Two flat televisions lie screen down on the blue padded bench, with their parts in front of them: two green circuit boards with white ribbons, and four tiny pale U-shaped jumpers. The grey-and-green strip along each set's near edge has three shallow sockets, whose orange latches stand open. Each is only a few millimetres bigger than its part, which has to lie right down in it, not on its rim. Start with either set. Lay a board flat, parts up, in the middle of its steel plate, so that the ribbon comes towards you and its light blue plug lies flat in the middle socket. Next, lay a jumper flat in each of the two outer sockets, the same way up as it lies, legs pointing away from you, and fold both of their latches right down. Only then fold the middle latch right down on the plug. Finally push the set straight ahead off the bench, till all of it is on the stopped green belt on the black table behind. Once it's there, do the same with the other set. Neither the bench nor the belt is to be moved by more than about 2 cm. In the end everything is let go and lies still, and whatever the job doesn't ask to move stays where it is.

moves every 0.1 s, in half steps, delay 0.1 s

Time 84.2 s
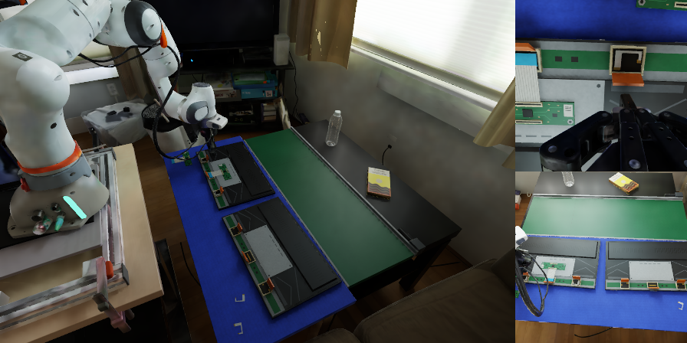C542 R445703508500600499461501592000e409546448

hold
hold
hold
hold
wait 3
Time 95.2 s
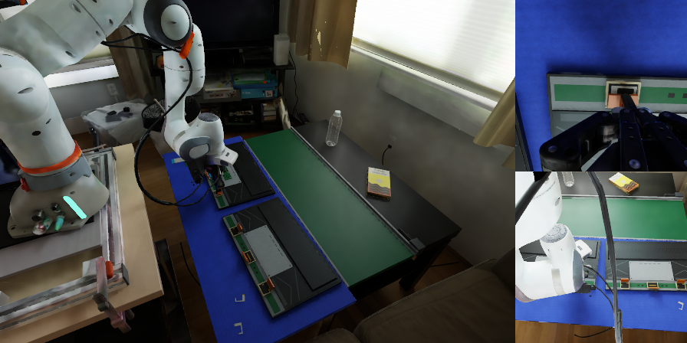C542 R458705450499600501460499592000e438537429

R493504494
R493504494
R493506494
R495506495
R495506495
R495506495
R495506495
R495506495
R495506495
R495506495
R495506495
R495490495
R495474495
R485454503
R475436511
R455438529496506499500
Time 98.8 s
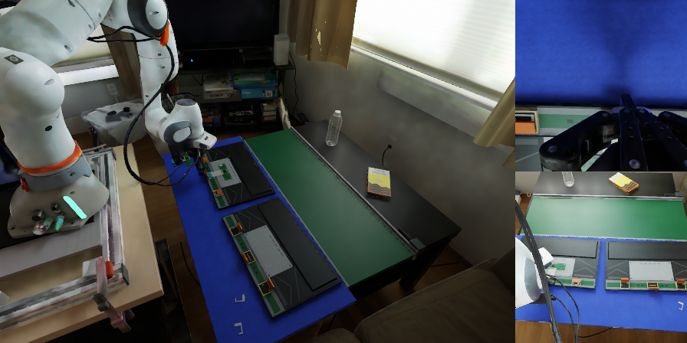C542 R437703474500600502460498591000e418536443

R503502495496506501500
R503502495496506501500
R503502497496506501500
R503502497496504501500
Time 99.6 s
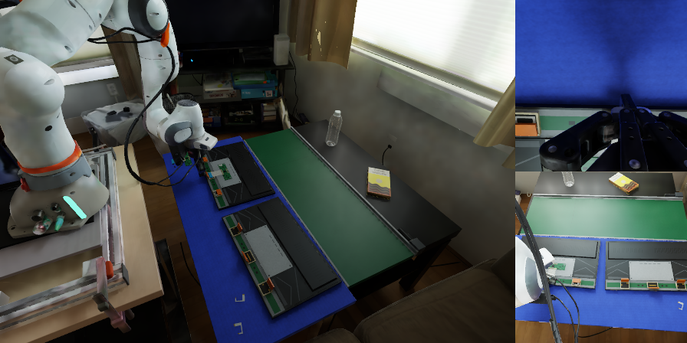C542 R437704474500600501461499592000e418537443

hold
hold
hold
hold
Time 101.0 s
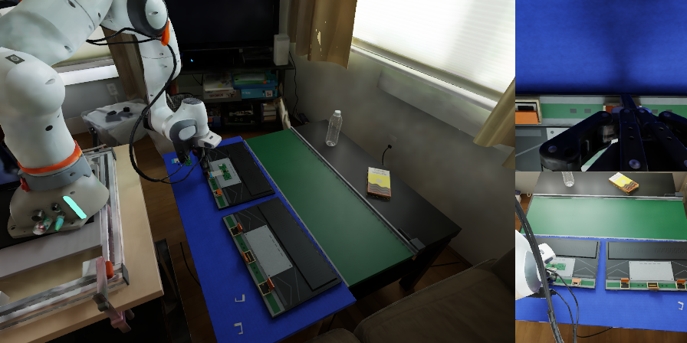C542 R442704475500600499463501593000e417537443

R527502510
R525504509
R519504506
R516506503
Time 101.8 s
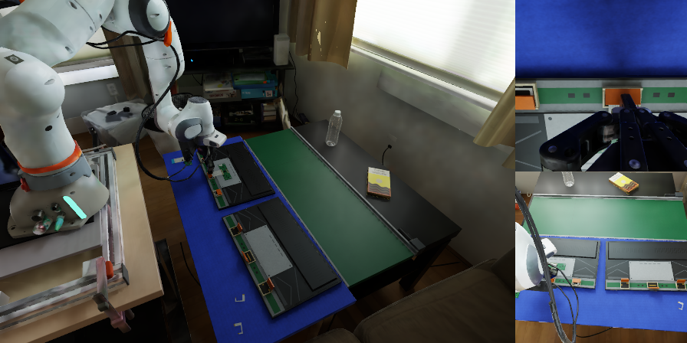C542 R446704478500600499464501593000e419538443

R504510499
R504510499
R504510499
R504508499
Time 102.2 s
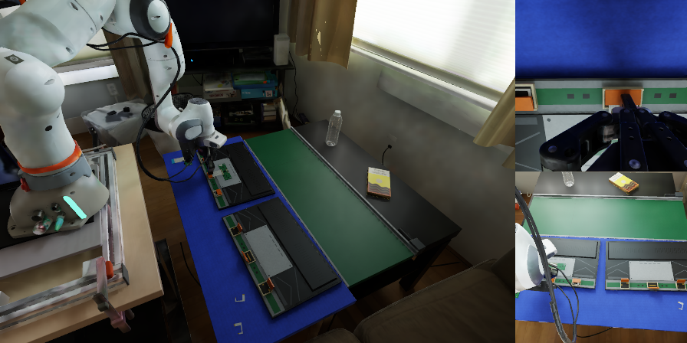C542 R446705478500600499464501593000e419539443

R502508498
R502508498
R503508497
R503508497
R502508498
R500508498
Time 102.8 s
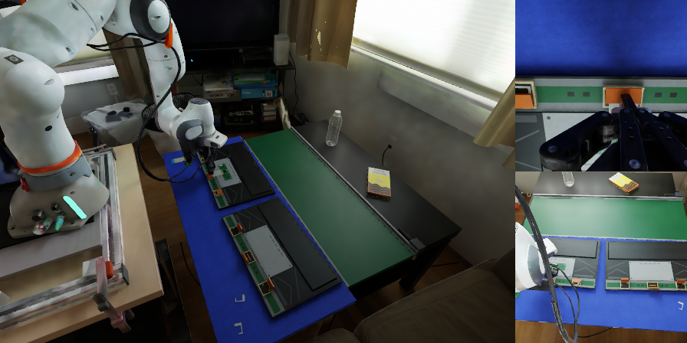C542 R447705478500600499463501593000e419539443

R498508498
R498508498
R497508497
R497492497
R497476497
R485456493499500504534
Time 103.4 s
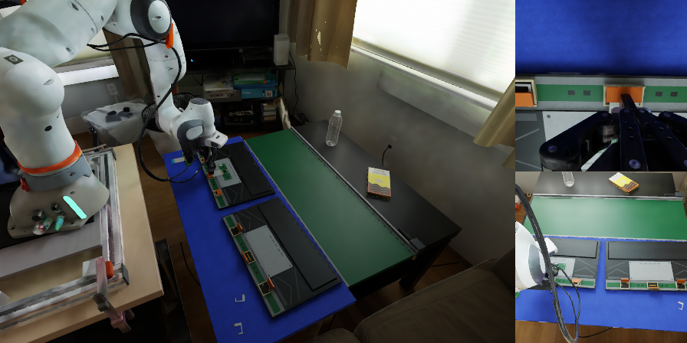C542 R447705478500600500462501593000e419539443

R476438489499500506534
R451440479496500509531
R431446471496500511520
R427470468496500511510
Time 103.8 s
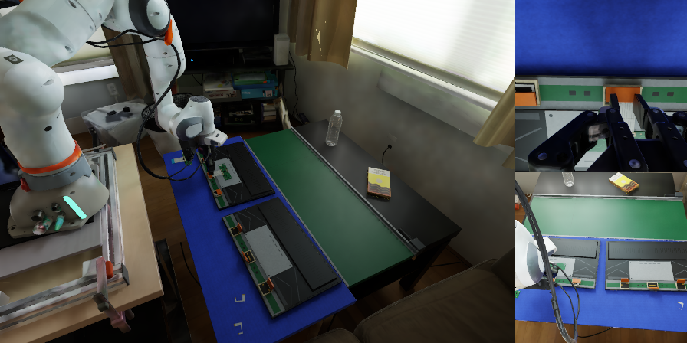C542 R445702477499600499462501593028e419537442

R435492470497500512500
R456494476498502508500
R473504484499502506500
R486510491
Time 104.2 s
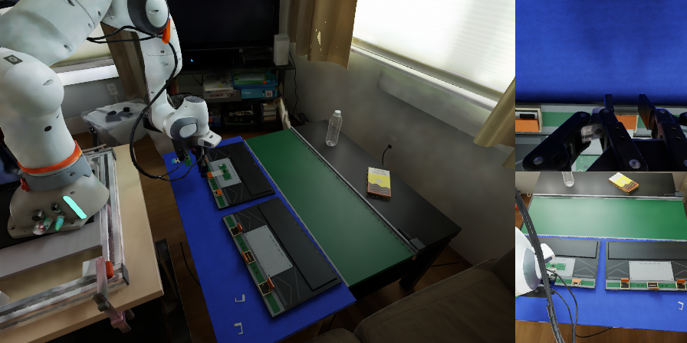C542 R438703474494600496462501592034e419535442

R489512496
R490514500
R492514507
R494510509
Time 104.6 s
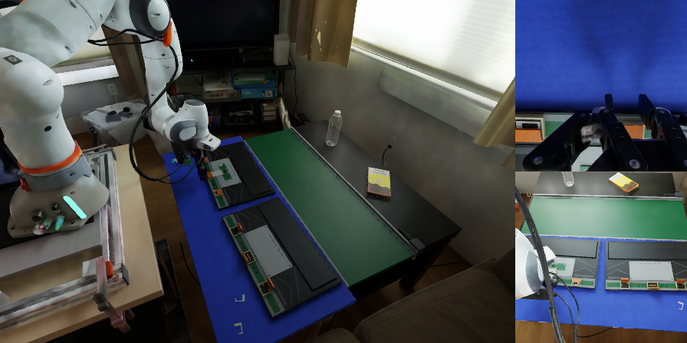C542 R437706472493600495462502592034e419537442

R494506509
R494502509
R494498507
R496496507
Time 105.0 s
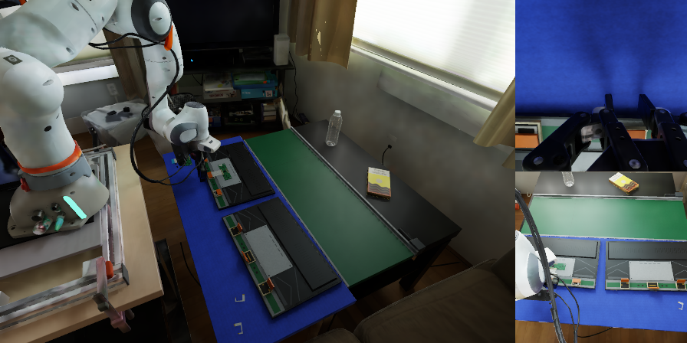C542 R437708472493600495462502592034e420539443

R496496507
R496496507
R494496507
R494496507
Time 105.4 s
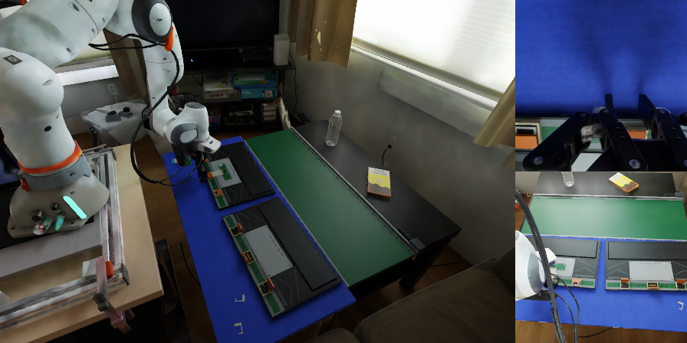C542 R437708472493600495462502592034e420540443

R494496507
R494496509
R496496507
R499498506
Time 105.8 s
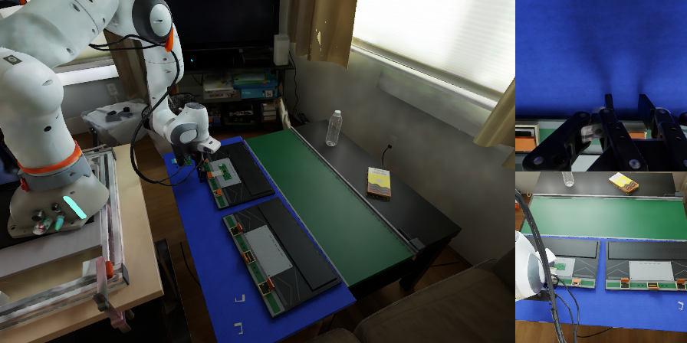C542 R436708472492600495462501593034e420540443

hold
R500500502
hold
R500502502
hold
R502502502
R501502504
R501502504
R499502504
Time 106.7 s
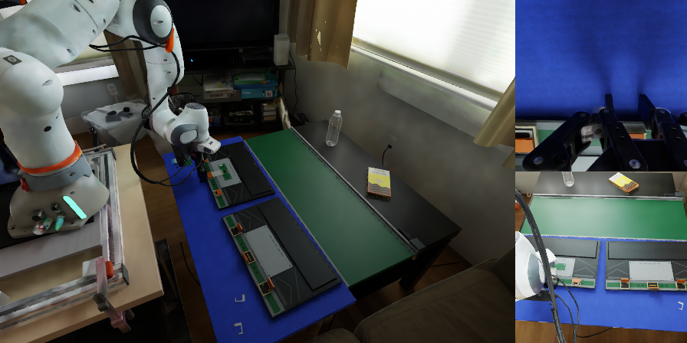C542 R436709473492600496462501593034e420540443

R500502502
hold
hold
hold
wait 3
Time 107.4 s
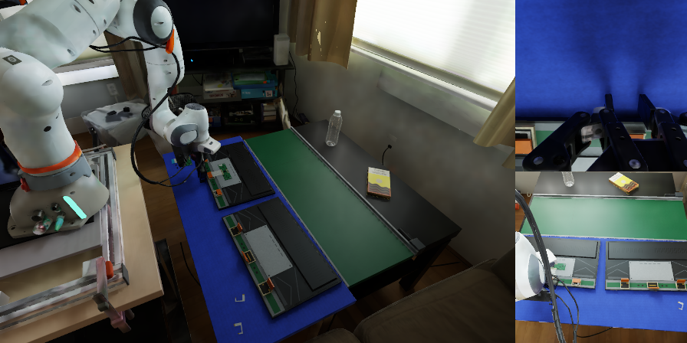C542 R436709473492600496462501593034e420541443

hold
hold
hold
R502500500
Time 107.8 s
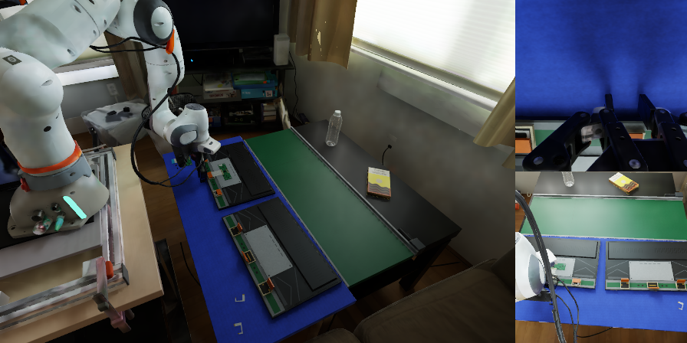C542 R436709473493600497462500593034e420541442

R505500503
R509500504
R513500507
R517500508
R517500508
R517500506
R515500505
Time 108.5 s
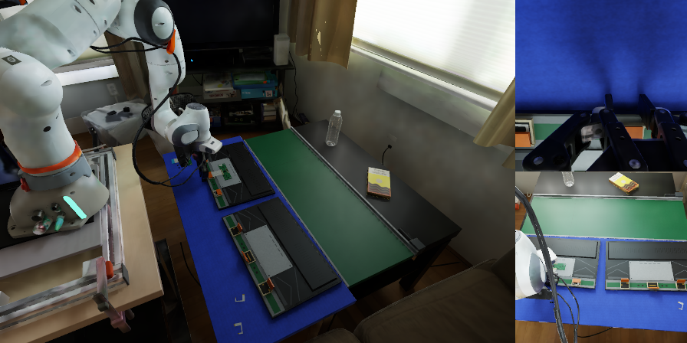C542 R438709474493600498462500593034e421541442

R517500506
R521500509500500500500
R528500510
R536498514
R536498514
R543498518501500496500
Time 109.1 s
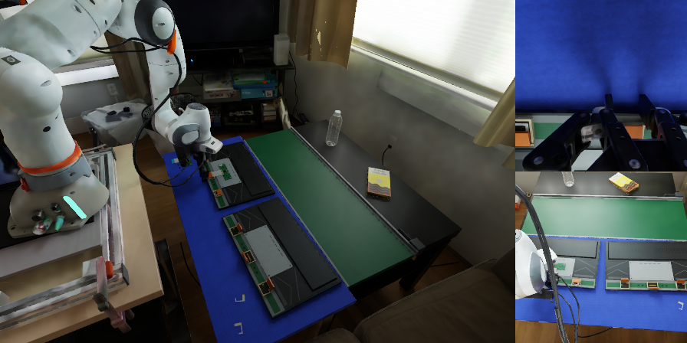C542 R438709474493600498462499593034e422541442

R549498521
R557498522501498494500
R564498526501498494500
R570498527502498492500
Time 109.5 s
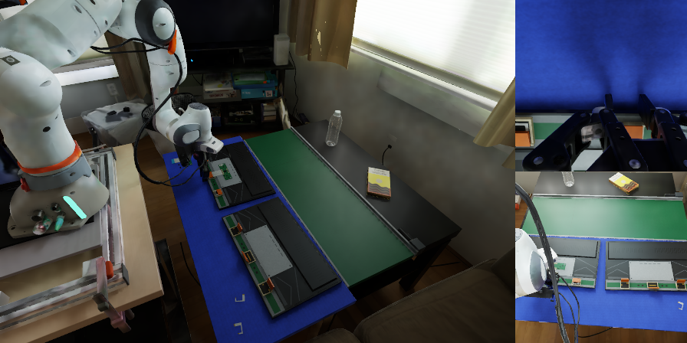C542 R439709474492600497462499593034e422541442

R572500528502498492500
R572500528502498492500
R570500525502498492500
R570500525500498492500
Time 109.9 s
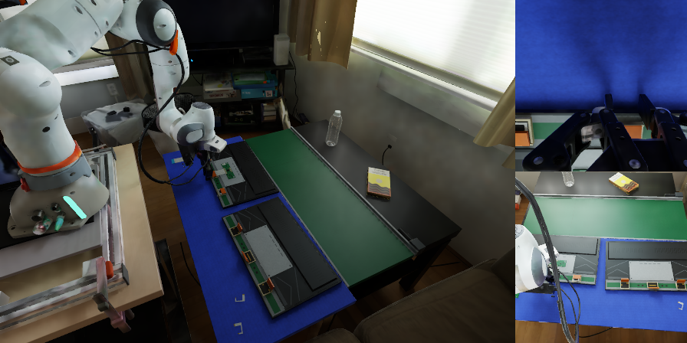C542 R442709476493600498462499592034e423542441

R572500526500498492500
R572500526500498490500
R572498526502498490500
R570498525502498490500
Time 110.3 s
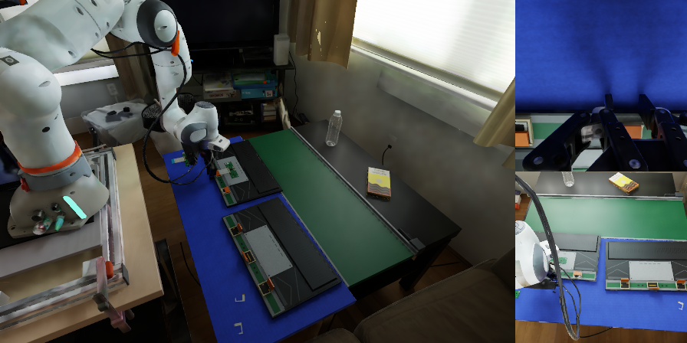C542 R446709478494600499462499592034e423543441

R568498525502498492500
R568498525500498492500
R570498525500498492500
R570498525500498492500
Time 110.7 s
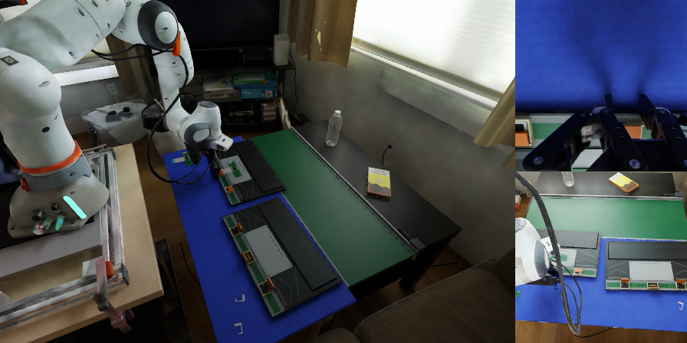C542 R450709479495600499461499592034e424544441

R570498525502498490500
R568496525502498490500
R568496525502498492500
R568496525500498492500
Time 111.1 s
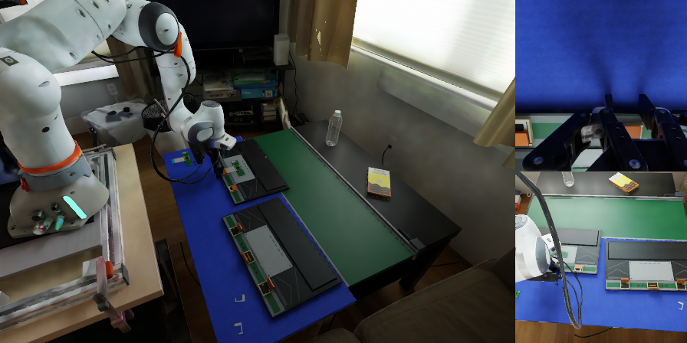C542 R454709481496600500461499592034e424545441

R570496525500498492500
R570496525500498490500
R568496525502498490500
R568496525502498492500
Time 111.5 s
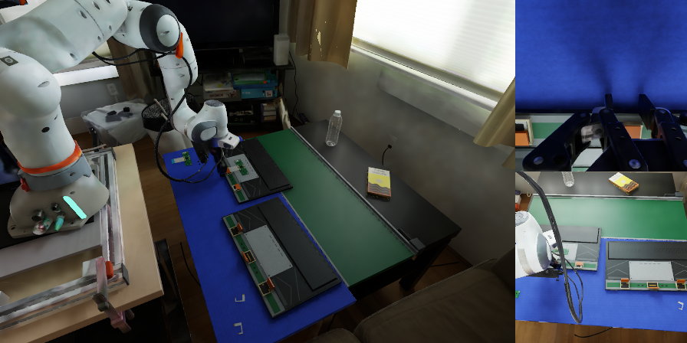C542 R458709483498600500461499592034e425546440

R568496525502498492500
R568494525500498492500
R568494525500498492500
R568494527500498492500
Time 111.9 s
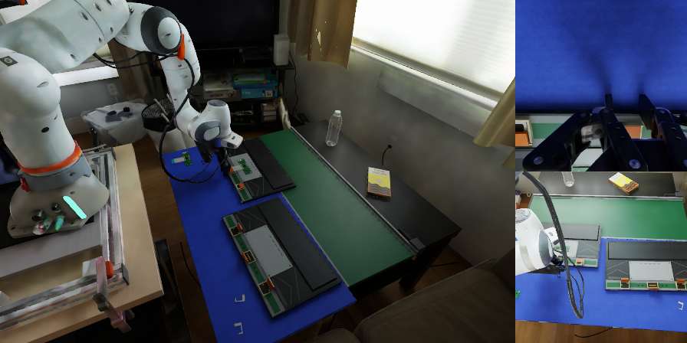C542 R461709484499600501461499592034e426547440

R566494527500498492500
R566494527500498490500
R566494527500498490500
R566494527502498492500
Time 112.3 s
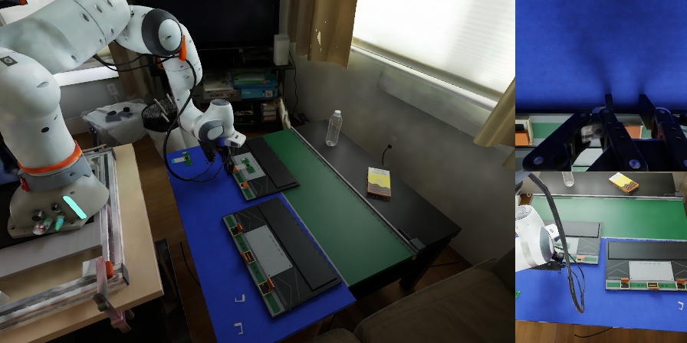C542 R465709486500600501461499592034e426548440

R566492527502498492500
R566492527502498492500
R566492527500498492500
R564492526500498492500
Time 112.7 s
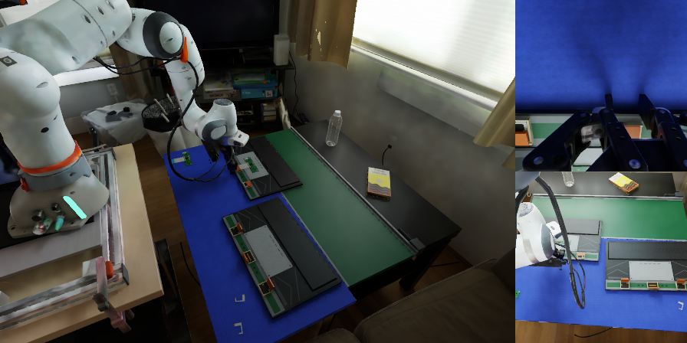C542 R469709487501600502461499592034e427550439

R564492526500498492500
R564494526500498490500
R564494526500498492500
R564494526500498492500
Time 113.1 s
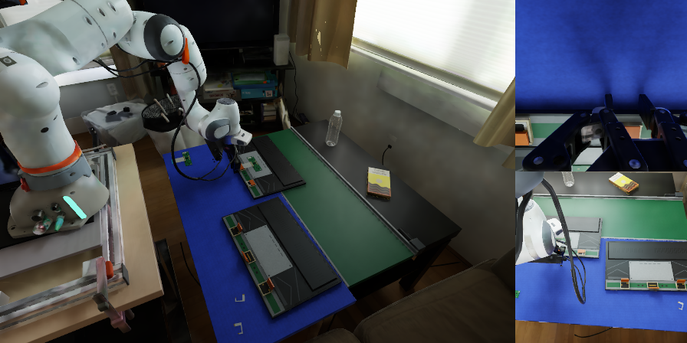C542 R473709489502600502461499592034e427551439

R564494526500498492500
R564492526500498492500
R562492526500498492500
R562492526500498492500
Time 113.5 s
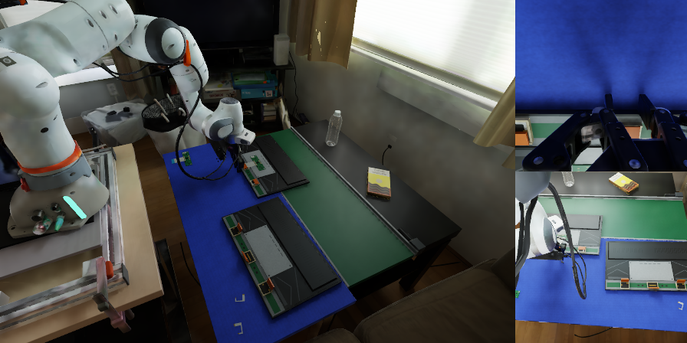C542 R477710491503600503461499592034e428553439

R560492525500498492500
R560492525500498492500
R560492525500498492500
R560492525502498492500
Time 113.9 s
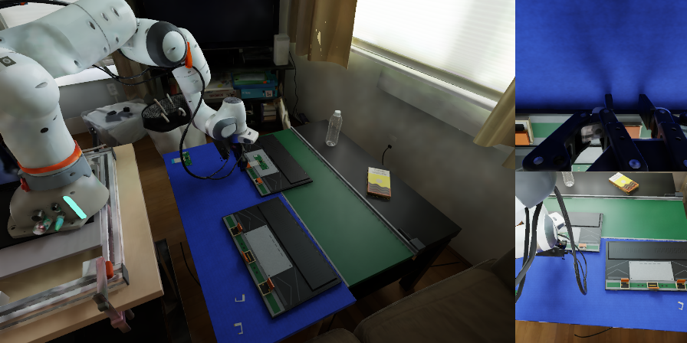C542 R481710492505600503460499592034e428555438

R560492525502498492500
R560492525500498492500
R558492525500498492500
R558492525500498492500
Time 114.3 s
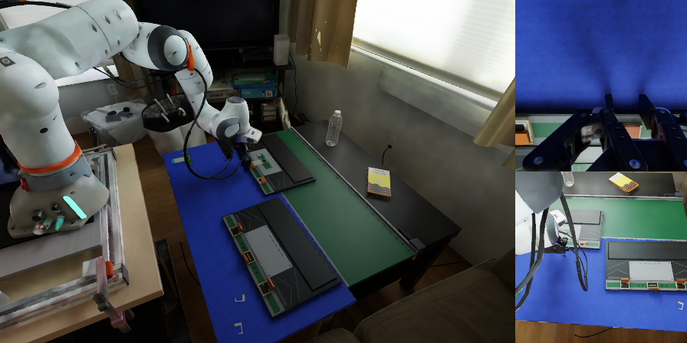C542 R485710494506600504461499592034e429558438

R558492525500498492500
R556492524500498492500
R556490524500498492500
R556490524500498492500
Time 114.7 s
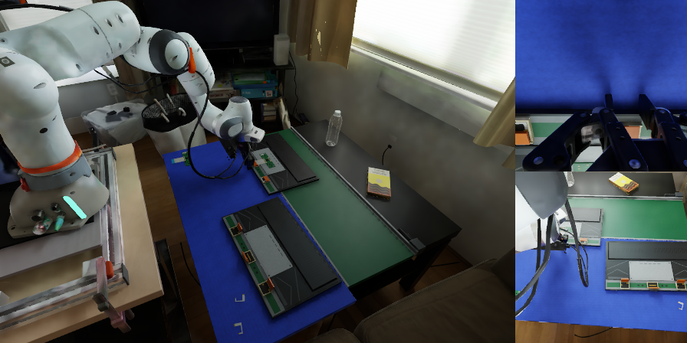C542 R488710495507600505461498592034e430560437

R556490524500498492500
R556492524500498492500
R556492524500498492500
R554492526500498492500
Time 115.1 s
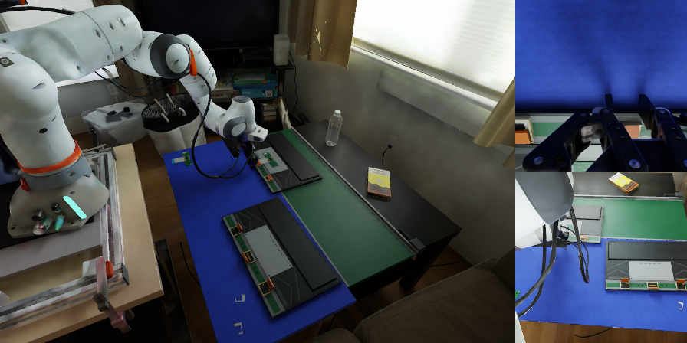C542 R492709497508600505461498592034e430562436

R554492526500498492500
R554492526500498492500
R554492526500498492500
R554492526500498492500
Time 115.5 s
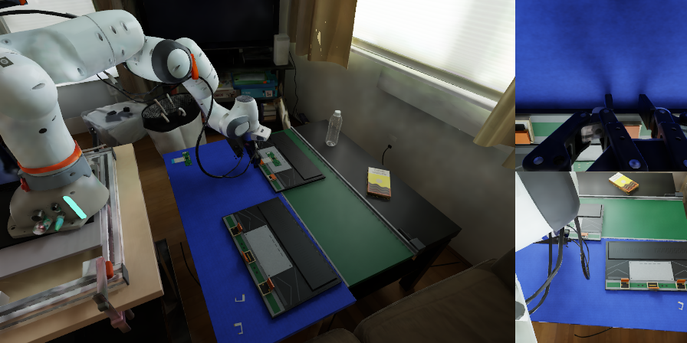C542 R496710499509599506461498592034e431565435

R552490526500498492500
R552490526500498492500
R550490525498498491500
R548490525498498491500
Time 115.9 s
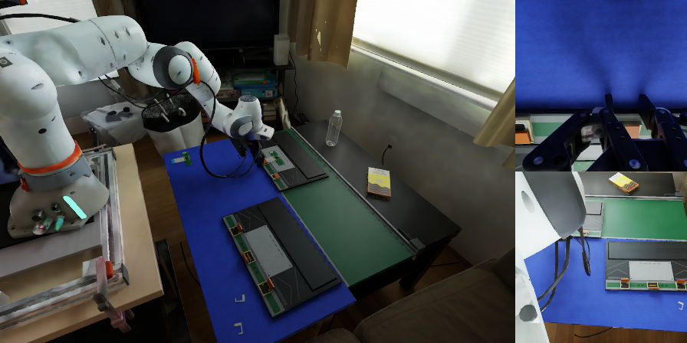C542 R500710500510599506461498592034e431569434

R544490524498498491500
R540492523500498492500
R536492522499500494500
R535492520499500494500
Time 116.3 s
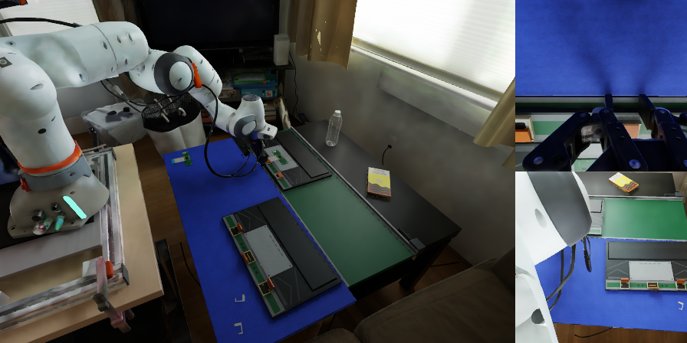C542 R504709502511599507460498592034e431573433

R533490519497500493500
R527490516497500493500
R523490515497500493500
R519490514497500493500
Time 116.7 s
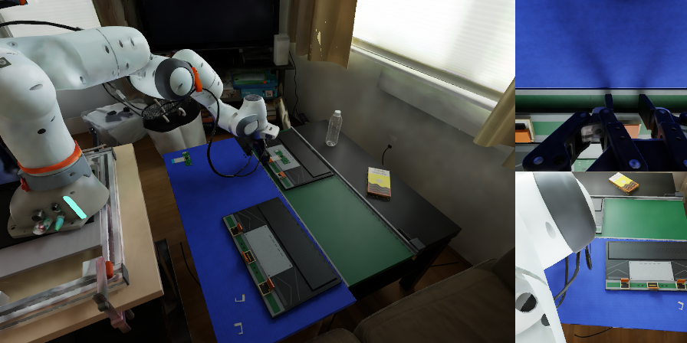C542 R506710503512599507460498592034e432576432

R516490512497500493500
R516490512
R514488511
R512490511
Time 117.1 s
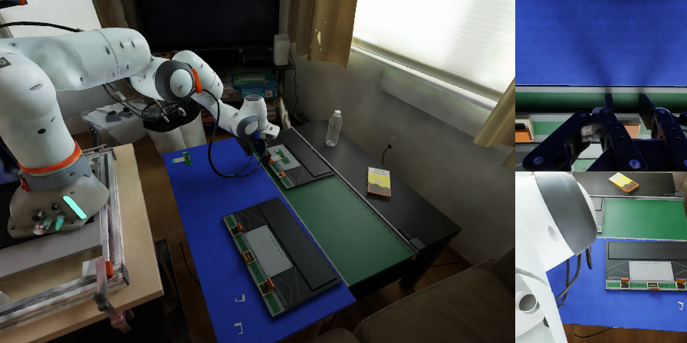C542 R507710503512599507460498592034e431577431

R510490510
R508492510
R505494507
R501498504
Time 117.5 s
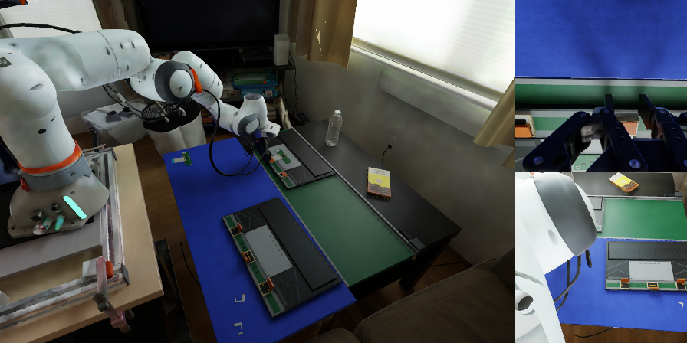C542 R509708504515599507460500591034e431577431

R492504498
R486510497
R485508495
R488506497
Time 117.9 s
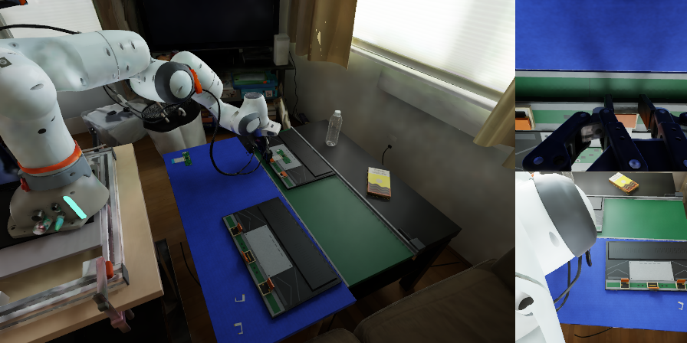C542 R510708505516599507460500592034e431578431

R492502498
R495502497
R495502497
R495502497
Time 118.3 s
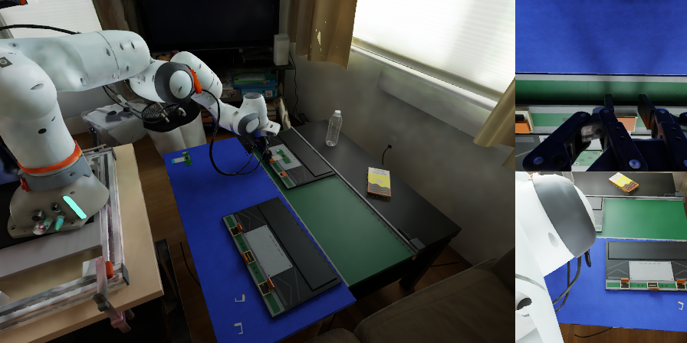C542 R509708505515599506460500592034e431578431

R486488491
R474474486
R460442479499504504500
R450408475502510502500
R431398477505524505512
R411400479507536508512
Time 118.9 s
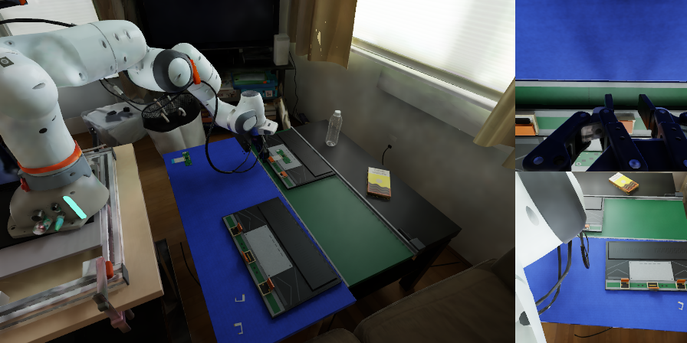C542 R506705503515599505462501593035e430569435

R415420477505534507509
R406442480505538507500
R404458479505542505500
R420468483505536503500
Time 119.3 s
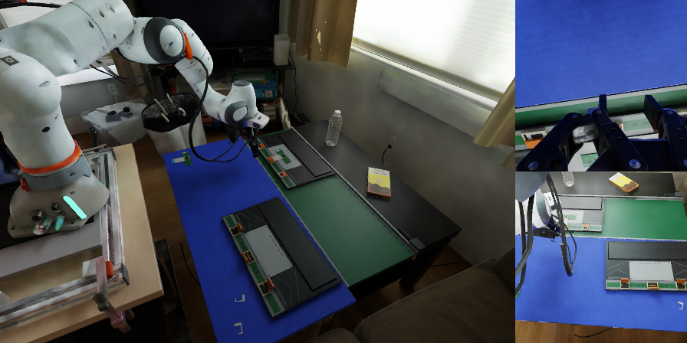C542 R494696503512599504479498598046e426554440

R417472486506538501500
R414474490508542502500
R428472491506536501500
R424472494506538501500
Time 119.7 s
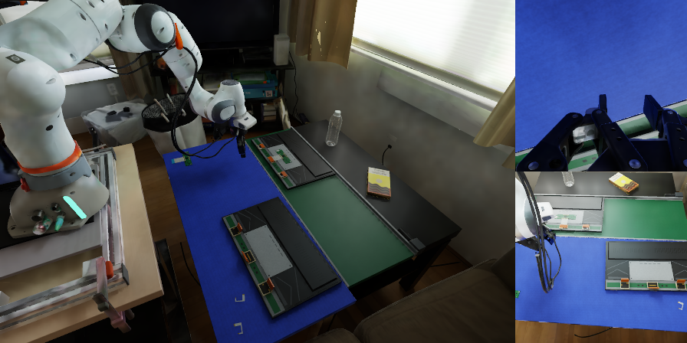C542 R481696503510600503498497600046e420548444

R421470495506542501500
R433472496508538502500
R425472496506540501500
R421472495506542501500
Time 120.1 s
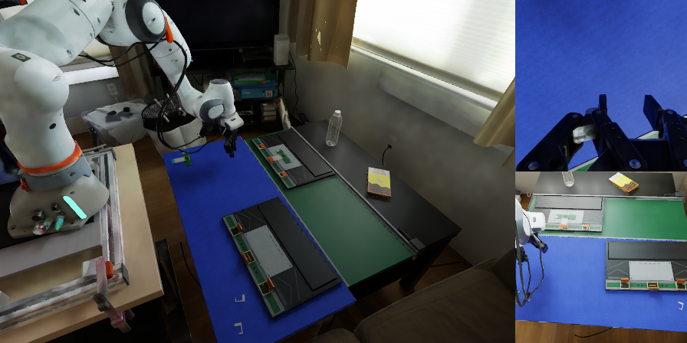C542 R469696503508600502517497599046e413545447

R433472496506536499500
R427472498506538499500
R421474497506542501500
R433474496506538501500
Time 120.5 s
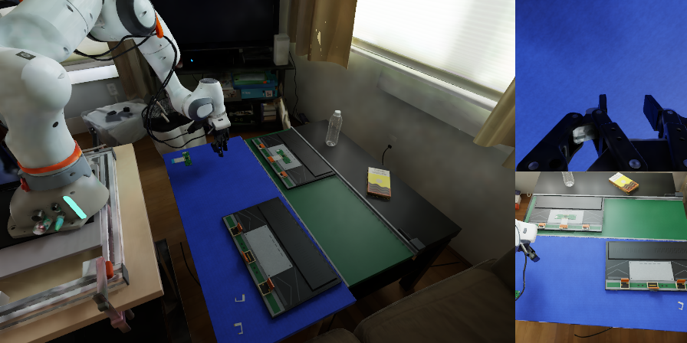C542 R458696503506600501535497593046e406542449

R429474497506540499500
R425472498506542499500
R437474497506536499500
R429474499504538499500
